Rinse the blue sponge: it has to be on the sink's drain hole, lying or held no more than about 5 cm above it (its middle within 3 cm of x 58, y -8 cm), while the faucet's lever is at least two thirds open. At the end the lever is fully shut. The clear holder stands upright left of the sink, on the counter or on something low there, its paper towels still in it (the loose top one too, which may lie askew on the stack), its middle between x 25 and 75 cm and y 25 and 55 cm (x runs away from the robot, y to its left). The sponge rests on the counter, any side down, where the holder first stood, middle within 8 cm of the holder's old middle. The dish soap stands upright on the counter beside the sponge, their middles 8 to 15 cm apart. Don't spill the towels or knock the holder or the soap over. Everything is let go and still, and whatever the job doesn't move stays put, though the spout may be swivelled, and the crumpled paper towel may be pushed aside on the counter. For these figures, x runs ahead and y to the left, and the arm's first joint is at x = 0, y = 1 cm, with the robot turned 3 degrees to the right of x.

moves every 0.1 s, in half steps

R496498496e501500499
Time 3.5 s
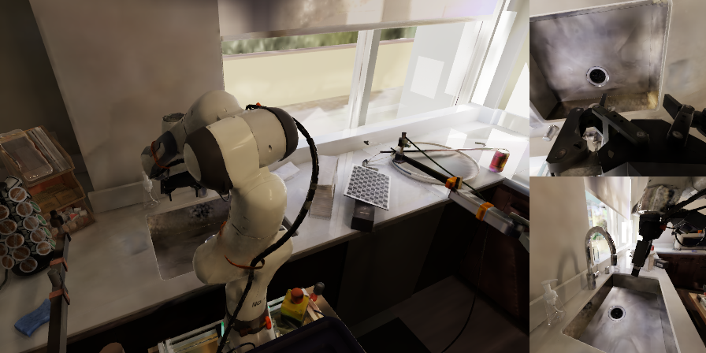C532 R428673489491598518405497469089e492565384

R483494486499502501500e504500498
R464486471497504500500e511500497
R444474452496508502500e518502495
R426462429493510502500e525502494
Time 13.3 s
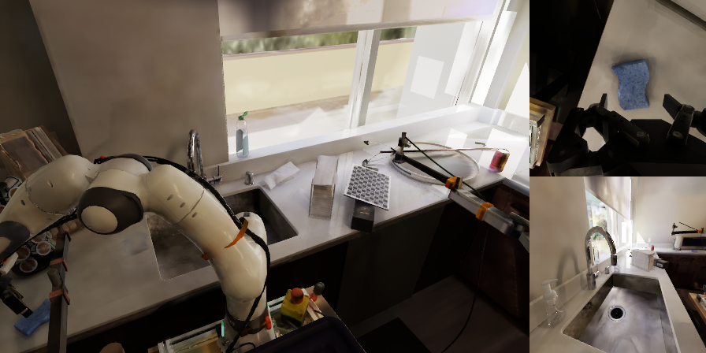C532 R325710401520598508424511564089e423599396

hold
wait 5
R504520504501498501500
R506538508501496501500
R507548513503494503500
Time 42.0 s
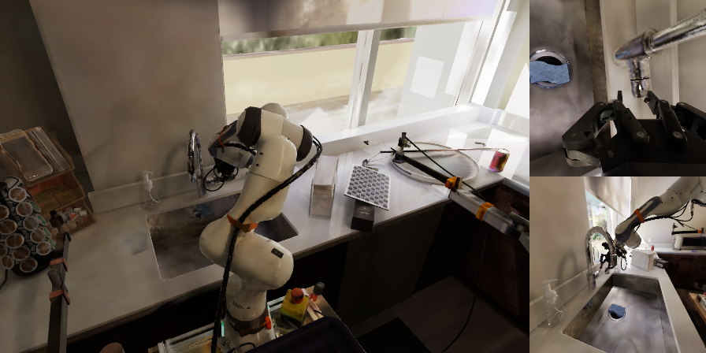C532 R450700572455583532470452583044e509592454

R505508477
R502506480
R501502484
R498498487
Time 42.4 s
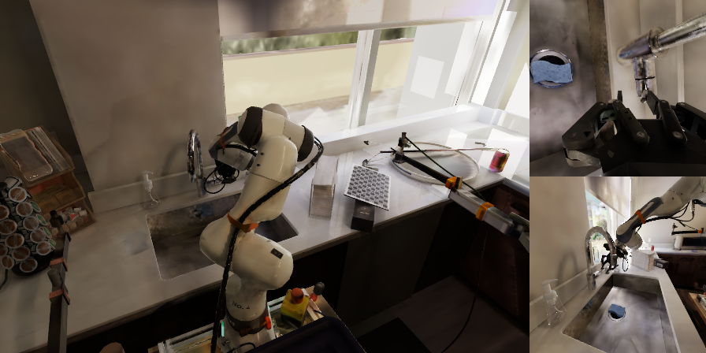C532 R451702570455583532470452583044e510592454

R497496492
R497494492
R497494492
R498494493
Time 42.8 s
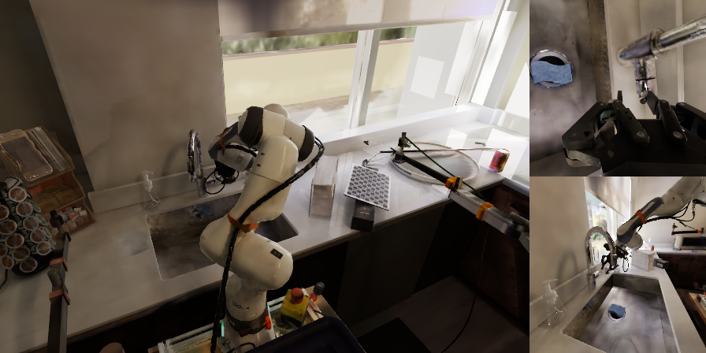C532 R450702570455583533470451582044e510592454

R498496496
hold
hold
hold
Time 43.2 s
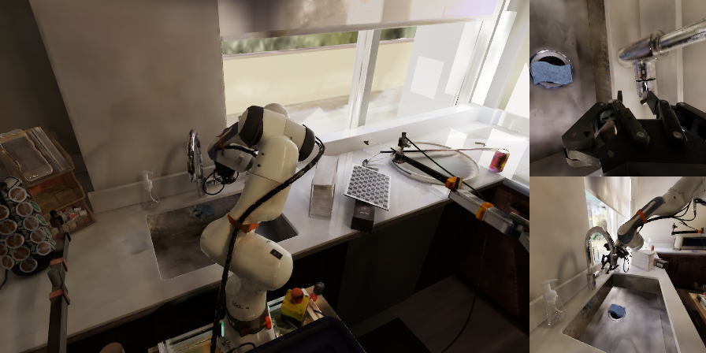C532 R450701569455583534471451582044e510591453

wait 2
R492488520
R485474539
R477462556
R470458569
R469466567
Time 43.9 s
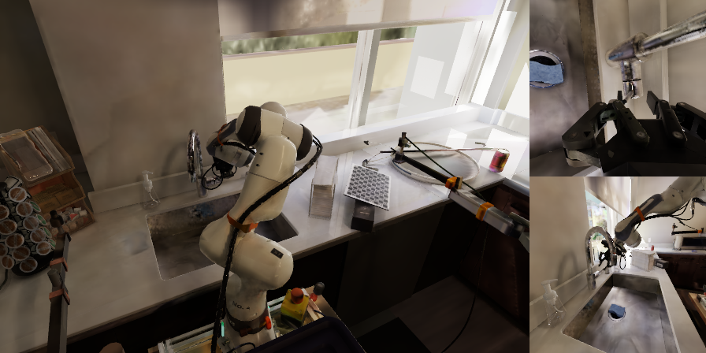C532 R448696574455582535471449581044e508591454

R473478560
R477488556
R481498546
R484506543
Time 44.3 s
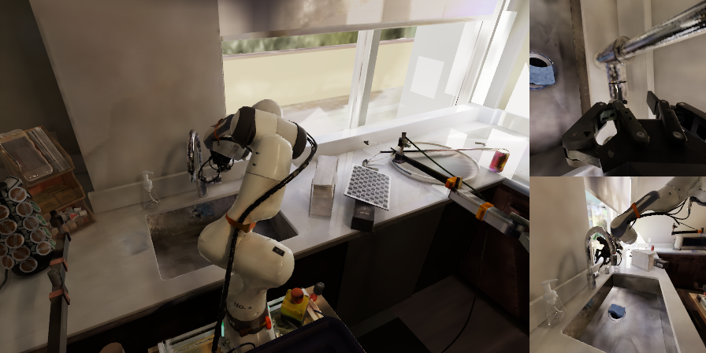C532 R445691580455582535471449581044e505592455

R485512539
R487514537
R487516537
R487518537
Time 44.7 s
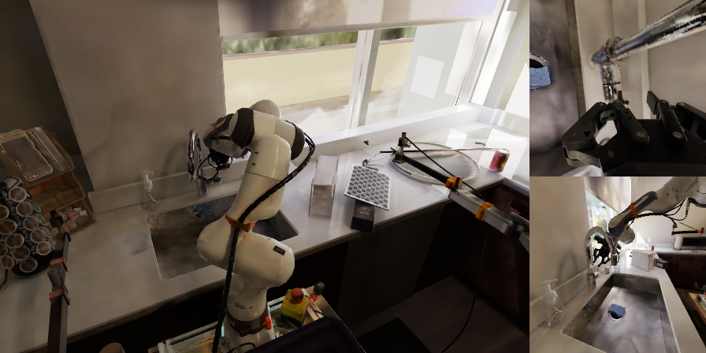C532 R443690582454582535471449581044e504593457

R488518536
R491518530
R495520526
R496520521
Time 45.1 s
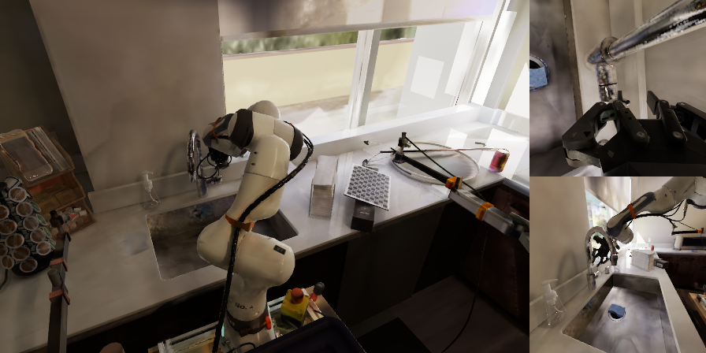C532 R442690584454582535471449581044e503594458

R498520520
R498520520
R498520520
R498516520
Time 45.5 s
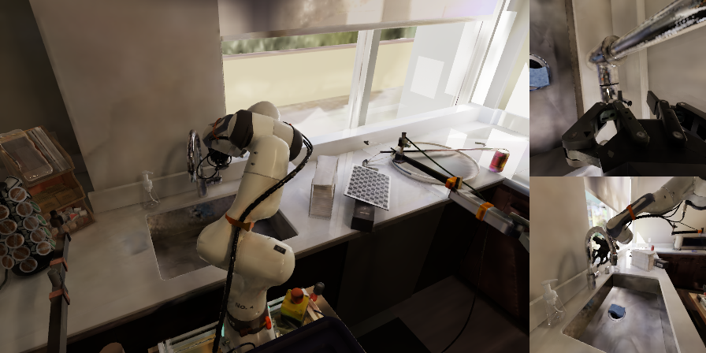C532 R442692584455583533470451582044e503595459

R498508520
R499500518
R498496517
R498494517
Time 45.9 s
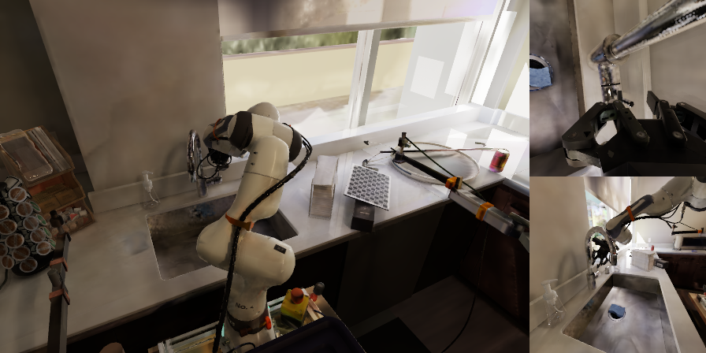C532 R442693584455584532470453583044e503596460

R498494517
R498494517
R498494517
R498494517506502503500
R498494517506502503500
R498494517506502503500
R498494517506502503500
R516466501506502503500
R535438487506502503500
R559424473507508496500
R583416460510514490500
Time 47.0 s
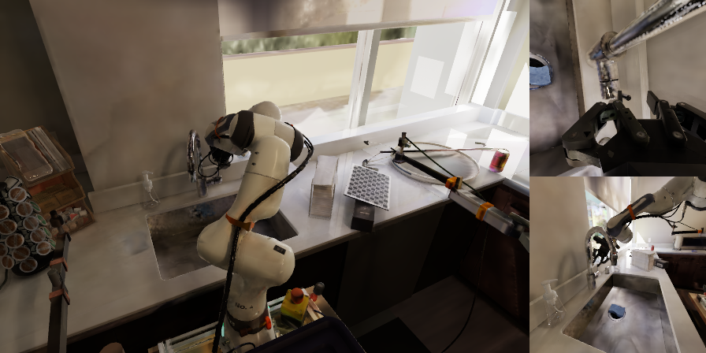C532 R446690585456583533471452583044e503595458

R582422449511516486500
R585444432509522479500
R589466425511528474500
R579480429509526476500
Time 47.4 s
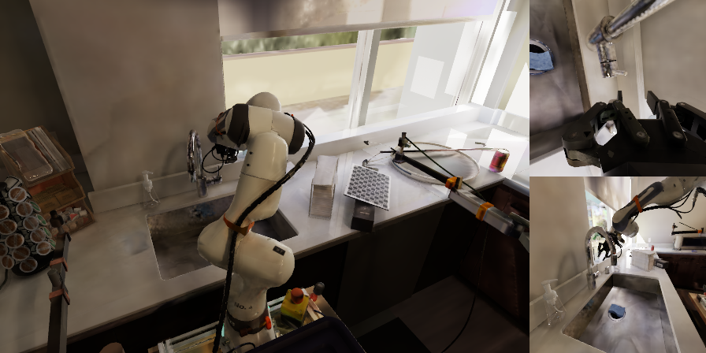C532 R456682582466584541475449583044e502586450

R586484427509528473500
R595482427508530472500
R589482433506528473500
R592478430505528474500
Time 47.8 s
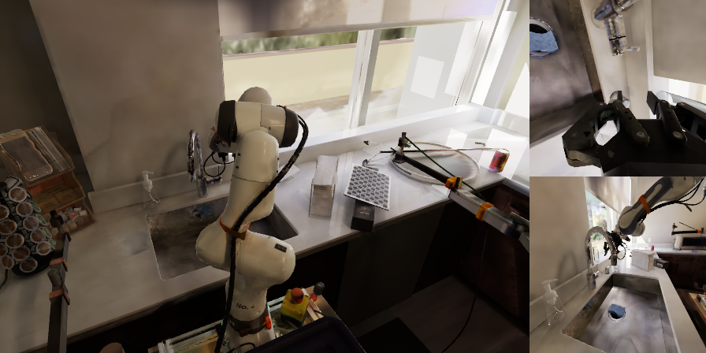C532 R468681578482586547480450584044e497580443

R595476430502528477500
R600476427501528479500
R575480436501520484500
R575484433497518489460
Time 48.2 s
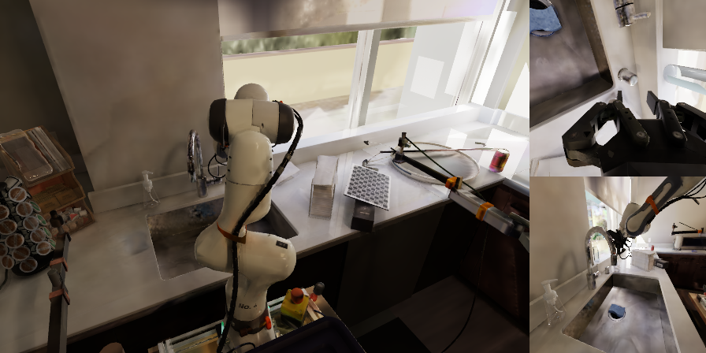C532 R480678573497587549485451586042e494576437

R578486433493518490460
R590488429488520489460
R572490436490516490470
R572490433487514493480
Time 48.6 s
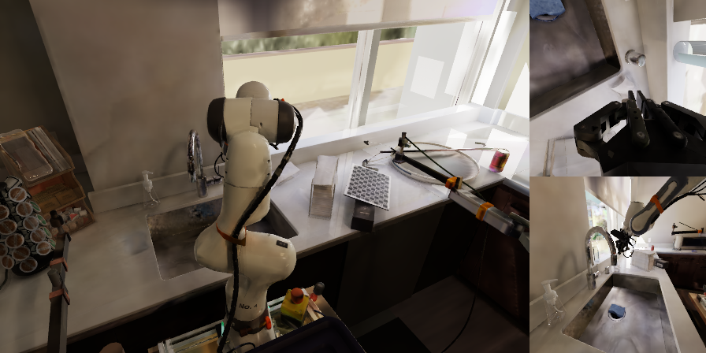C532 R492677569505589546491455589005e494573434

R572490431483516495490
R583490427480516495500
R565490438484514496500
R568488441483514498500
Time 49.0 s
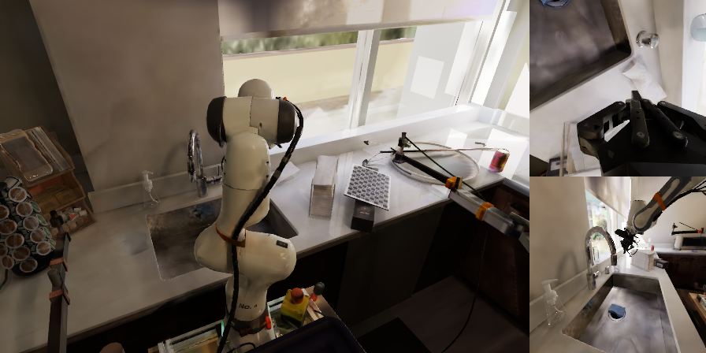C532 R503676564511592538496462592000e495572431

R572490439479514499500
R585490437477516500500
R565490449482512502500
R564490451480510503500
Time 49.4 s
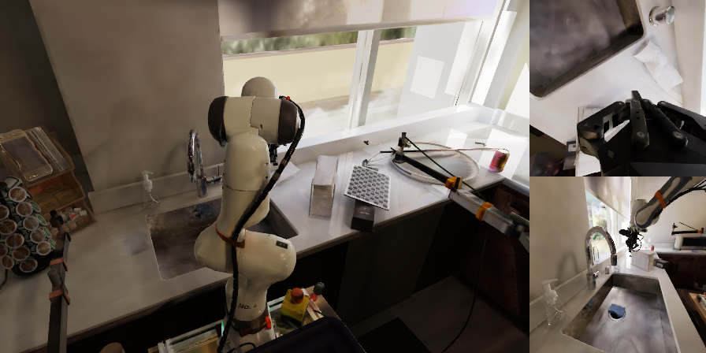C532 R515675558516594529504470595000e496572430

R565490449479510505500
R577490446476510505500
R558492456482508505500
R560494458482508505500
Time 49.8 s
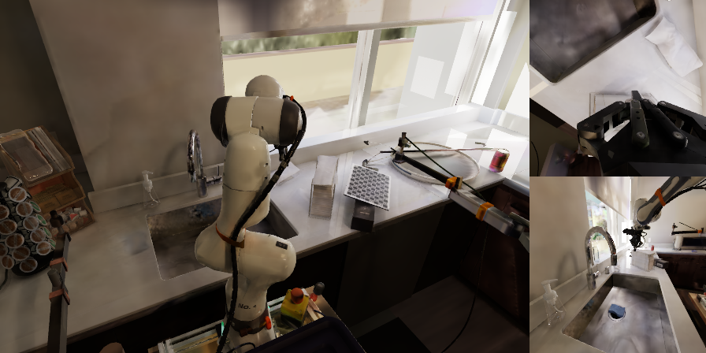C532 R526674553518597519511479597000e497572430

R561498456479508505500
R568500455478510506500
R556502465480506506500
R550502471483506506500
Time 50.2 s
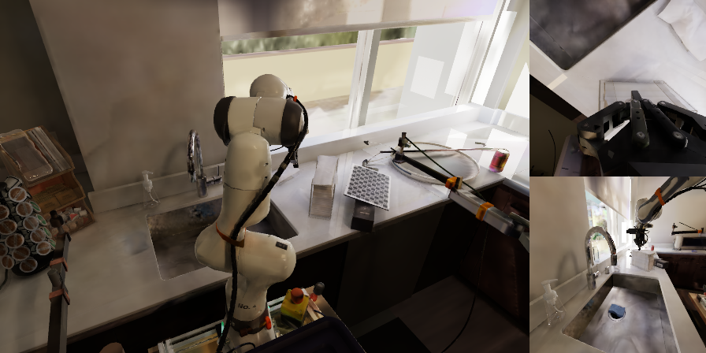C532 R536672548520598509517488598000e499572431

R539504474485504507500
R535504475486502509500
R531504477487502507500
R524504478489500509500
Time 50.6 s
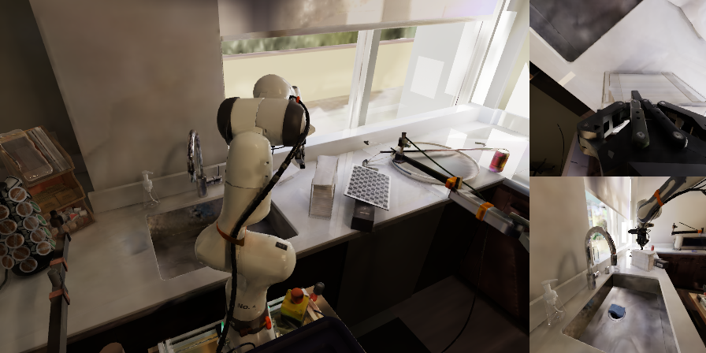C532 R543672546521598502521493598000e500574433

R517504480492500509500
R512504481492500509500
R511504480492500509500
R509504481492498509500
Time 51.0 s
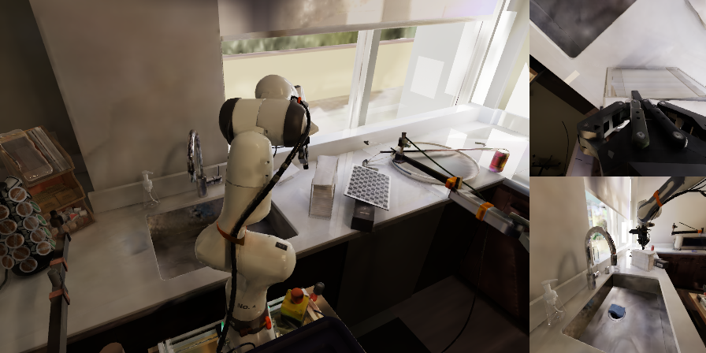C532 R546672545521598499523496597000e501574434

R511504483493498507500
R507504484495498509500
R501504484495496509500
R497504486497496509500
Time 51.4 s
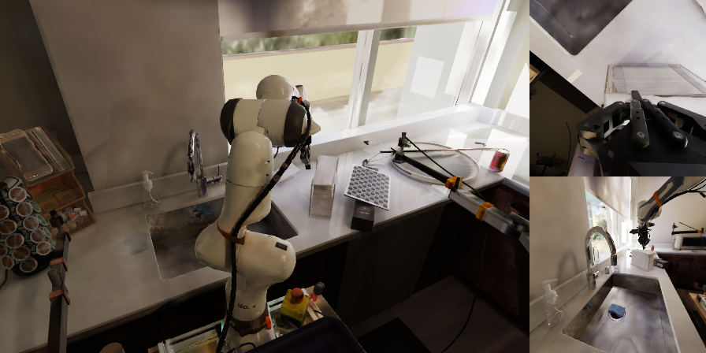C532 R548672544521598497524498597000e502575435

R494506486497496509500
R494506486497496509500
R494506486497496509500
R493504487497496509500
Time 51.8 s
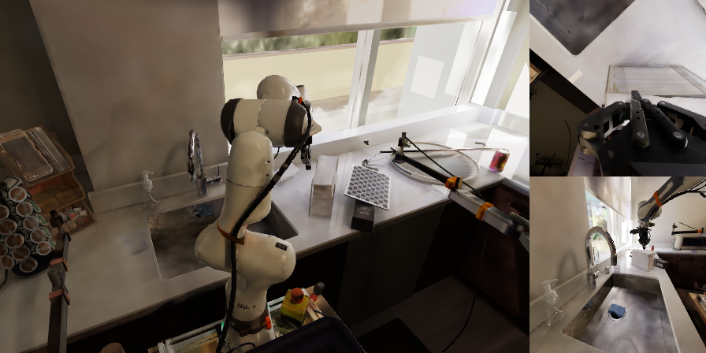C532 R548672543519598496523499597000e502575435

R493504490499498507500
R491502495
R493500496
R494500497
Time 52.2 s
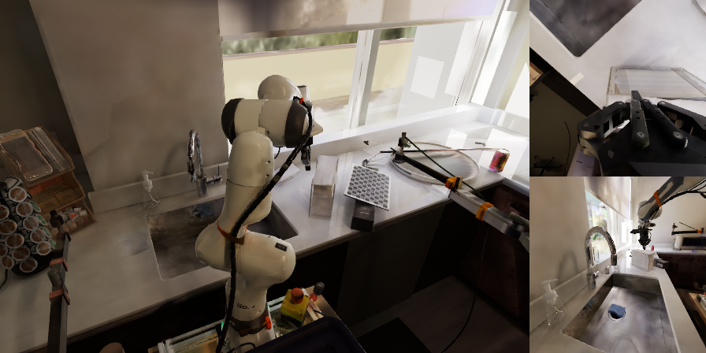C532 R547673543517598496523500597000e502575435

R497500497
hold
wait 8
R528502491503500506500
R555508483505500513500
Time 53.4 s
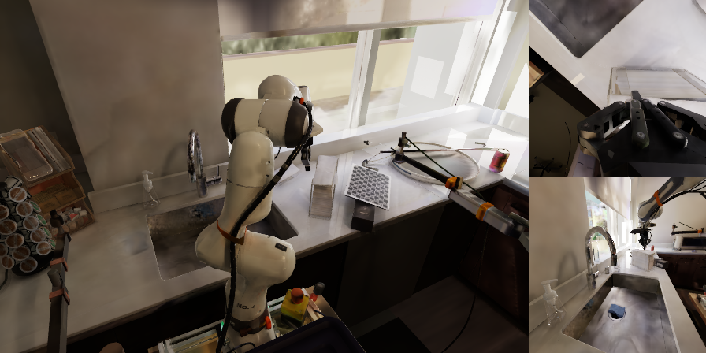C532 R548673542515599496523501597000e503575434

R560508483505500515500
R579512481506500517500
R582516484507498518500
R568514493507498515500
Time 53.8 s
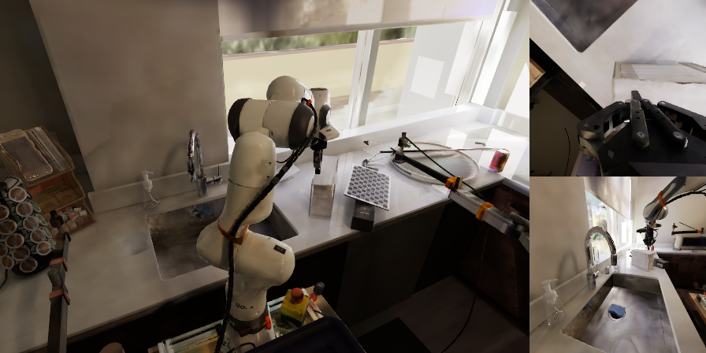C532 R558674537505600498524501597000e506575433

R555528503506498511500
R541542512506498508500
R526554522504496504500
R519562526
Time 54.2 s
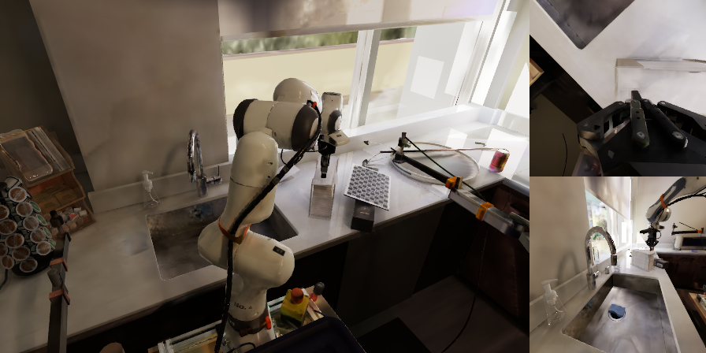C532 R563677535500600499524501597000e509576433

R516548529
R513534529
R516518541
R518510553
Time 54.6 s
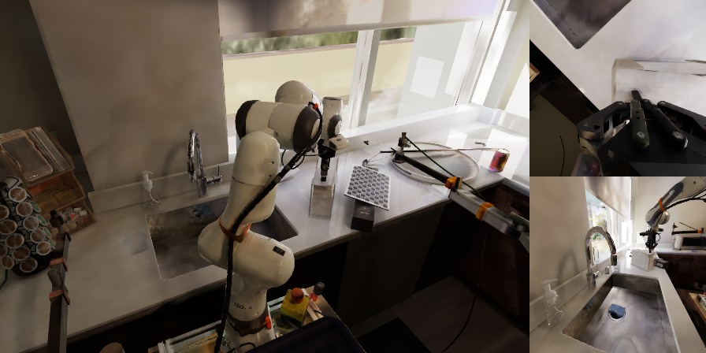C532 R563681536499600499523501597000e510577436

R521510567
R520514575
R520514577
R519516576
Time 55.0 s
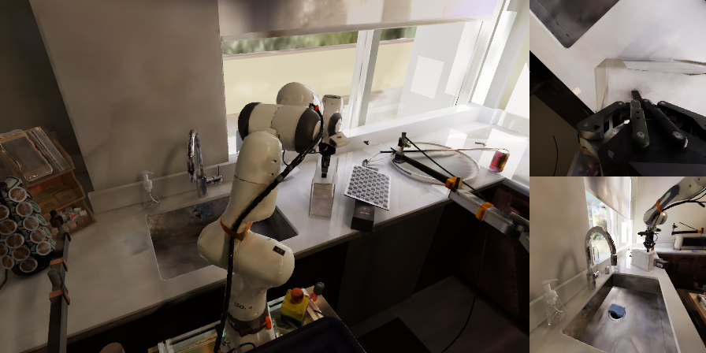C532 R565681543500600501523499597000e511580439

R515490559
R512464545
R507444518
R504432498
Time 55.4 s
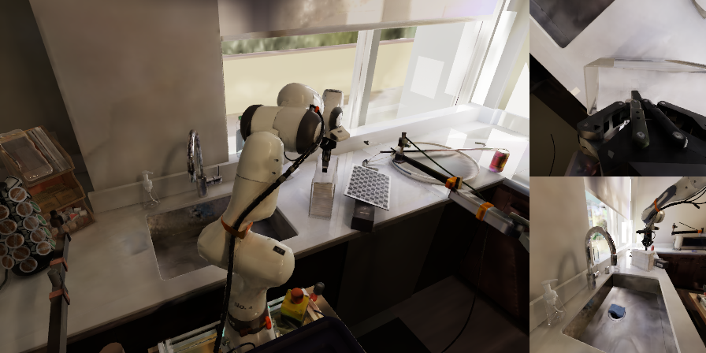C532 R566676547500600501522499597000e512582441

R496454463
R492476437
R487498421
R486508431
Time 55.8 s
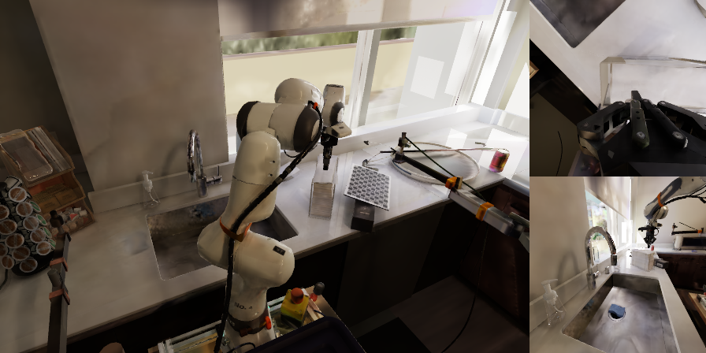C532 R565671540499600500523500597000e510578437

R487516441499500499517
R491520455503500497517
R494522463503498497514
R495522470
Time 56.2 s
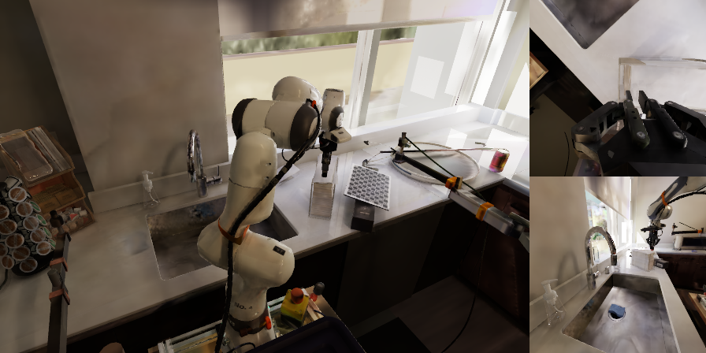C532 R563673532498600498524502597017e508575432

R498518476
R500514483504498496500
R501512484504498496500
R501510487504498496500
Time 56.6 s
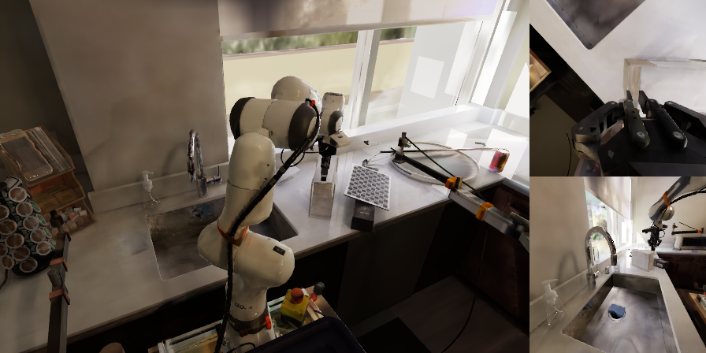C532 R562676528498600498524502597017e507573429

R503510489504498496500
R503508491504498496500
R506506497504498496500
R507504501504498496500
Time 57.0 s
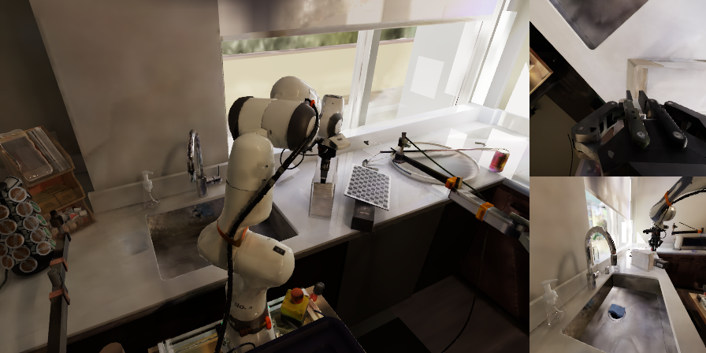C532 R561677526498600498524502597017e507572428

R509502505504498496500
R507502507504498496500
R509500508504498496500
R509500508504498496500
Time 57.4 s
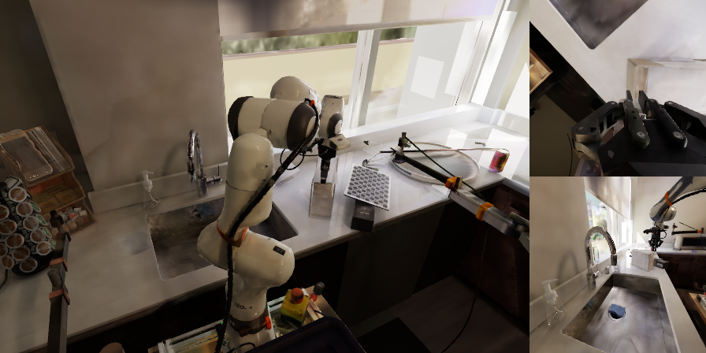C532 R562677526499600499523501597017e506572427

R507500507
R504500504
hold
hold
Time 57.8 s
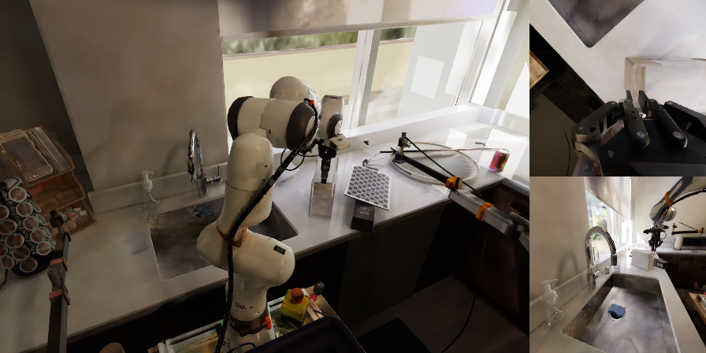C532 R562677527500600500523500597017e506572427

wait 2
R501510499
R500520497
R500542497
R500560500
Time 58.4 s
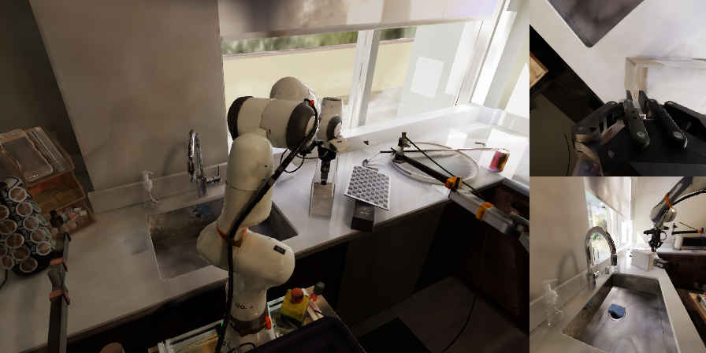C532 R562679526500600500523500597017e506572428

R501576501500498500492
R503586506500498500492
R503568508500500500495
R502546507
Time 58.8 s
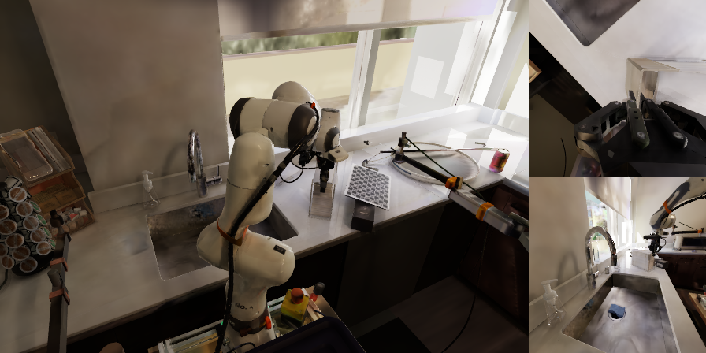C532 R562689526501600501522499598009e507574430

R502524507499500501491
R503510508499500501491
R502508507499500501493
R502508507
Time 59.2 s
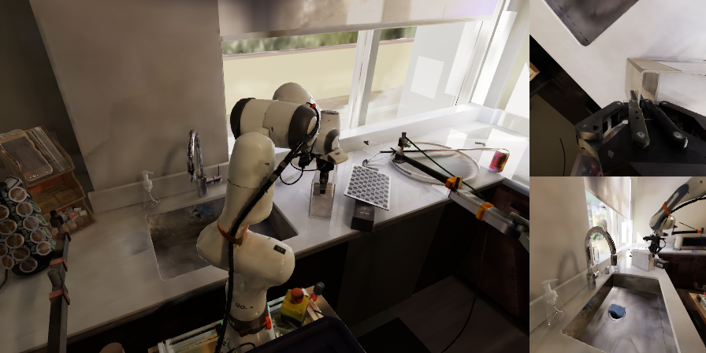C532 R562690526501600501522499598004e507574431

R502508507
R502508507
R502506507
R502506507
R502506504
R502508504
R500482503
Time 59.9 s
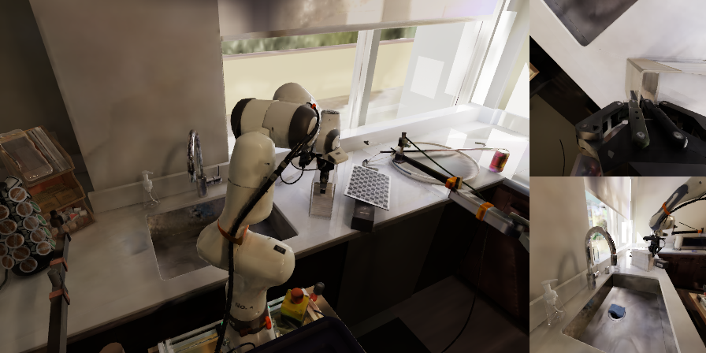C532 R562690527501600501522499598004e508574432

R500456500
R500430500
R500404500
R499410499
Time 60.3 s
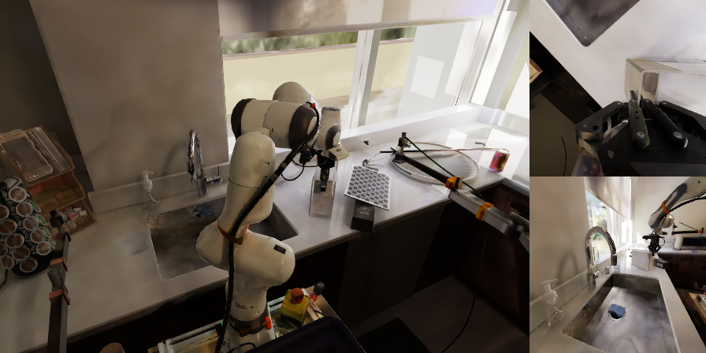C532 R562687527500600498522502598005e508575432

R498422496
R497436494
R498440496506502497495
R498440496506502497495
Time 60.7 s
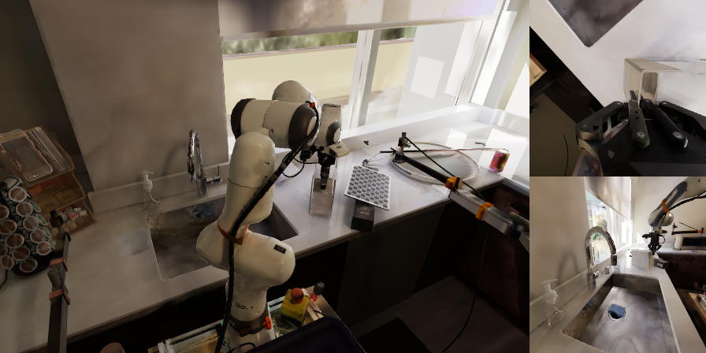C532 R562685527499600497522503598005e507574432

R500442497506502497495
R503448500508500497495
R501462501507500496495
R501480501
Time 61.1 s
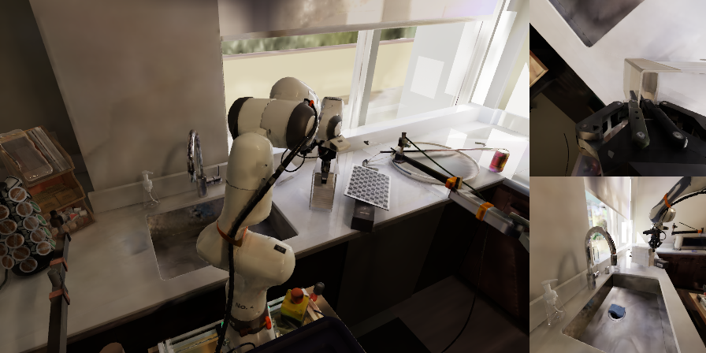C532 R562678527500600500522500598005e506573429

hold
R498512496
R500516497
R503512500
